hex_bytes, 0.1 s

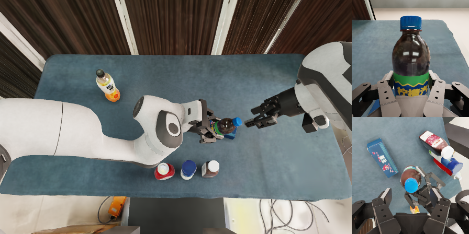R 246 586 247, -57 82 0, -53 -37 -76, 65. L 160 699 248, 82 57 0, 0 0 -100, 54. Camera 863, 0 92 39, 100 0 0

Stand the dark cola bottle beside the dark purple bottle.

8007FE89D8008008003C2800800800800800800D4E
